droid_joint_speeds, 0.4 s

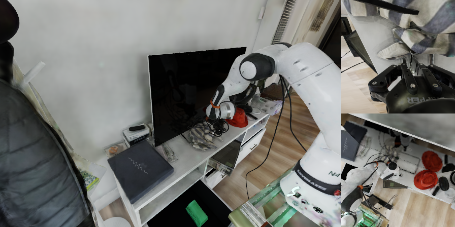R joints 10 51 -18 -114 24 160 71, 547 -122 514, -4 -10 -99, 100 -7 -3, 22. Camera -28 632 1222, 75 -41 -52, -47 -88 2

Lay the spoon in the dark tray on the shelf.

[0.01, 0.00, 0.00, 0.00, 0.01, 0.00, 0.00, 0.75]
